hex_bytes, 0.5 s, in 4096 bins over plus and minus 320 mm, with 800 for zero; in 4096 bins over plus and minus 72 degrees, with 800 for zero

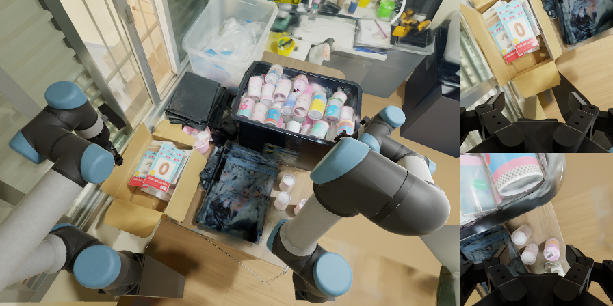R 484 954 549, -16 98 9, 74 18 -65, 77. L -387 742 420, -2 100 1, 73 2 -68, 85. Camera 1362, 0 87 50, 100 0 0

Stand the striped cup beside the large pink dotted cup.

A906DE72F6E49FF5A917A800800800800800800004
